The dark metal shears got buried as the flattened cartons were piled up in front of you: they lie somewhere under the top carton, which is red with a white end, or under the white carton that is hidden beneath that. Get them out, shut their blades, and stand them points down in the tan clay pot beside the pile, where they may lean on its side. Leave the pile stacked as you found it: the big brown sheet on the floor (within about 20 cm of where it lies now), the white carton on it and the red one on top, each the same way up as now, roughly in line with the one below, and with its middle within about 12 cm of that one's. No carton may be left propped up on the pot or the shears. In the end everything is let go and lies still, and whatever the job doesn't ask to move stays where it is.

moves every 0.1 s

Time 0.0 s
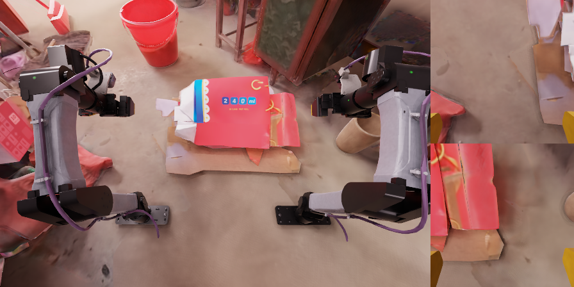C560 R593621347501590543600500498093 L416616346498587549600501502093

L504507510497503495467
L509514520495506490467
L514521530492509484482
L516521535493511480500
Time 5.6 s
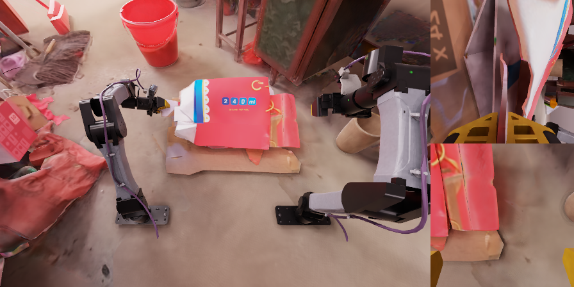C560 R593621347501590543600500498093 L443663394589539521541409495002

L497507500501500504499
L497493500500500500499
L498480500499500496499
L498462501498500494499
L499445501498500491499
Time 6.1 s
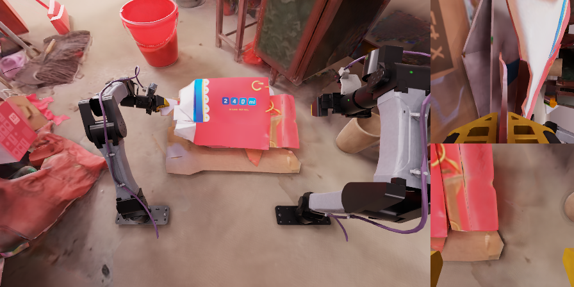C560 R593621347501590543600500498093 L443659394589541521543410495002

L493431499498497490499
L488423495497494487499
L474422490496488487499
L463420487497483488499
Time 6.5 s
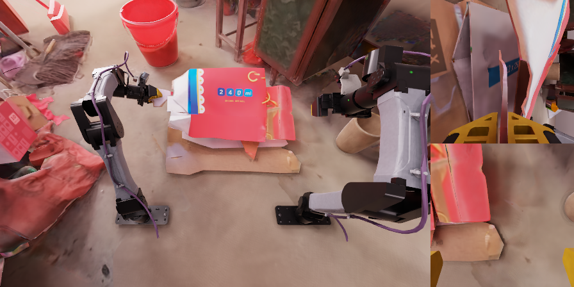C560 R593621347501590543600500498093 L436645395586544527546411496002

L473434489498486487499
L470439488499484488499
L468446487499482488499
L466451486499481489499
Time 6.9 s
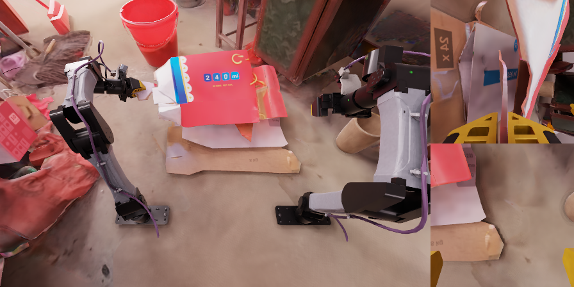C560 R593621347501590543600500498093 L424632391579545542548412505002

L464452487502481490499
L469455490505483490499
L472460489506484490499
L473462488507484490499
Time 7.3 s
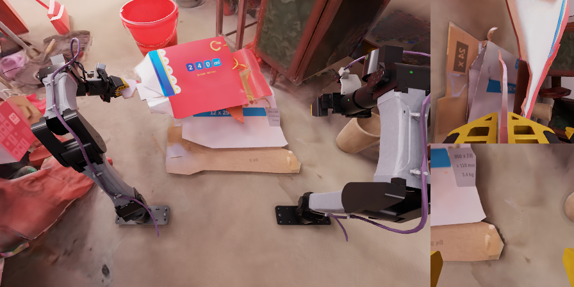C560 R593621347501590543600500498093 L412624386567546558547413515002

L476463491507487491499
L474462489509485492499
L473463486511485493499
L480468487510488492499
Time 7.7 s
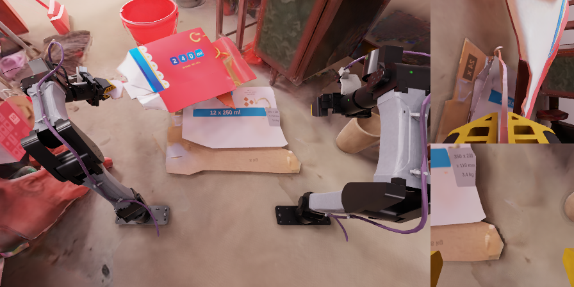C560 R593621347501590543600500498093 L402620380554546570543413523002

L477466487512487494499
L475466486514485495499
L481470488512489495499
L478468485514487496499
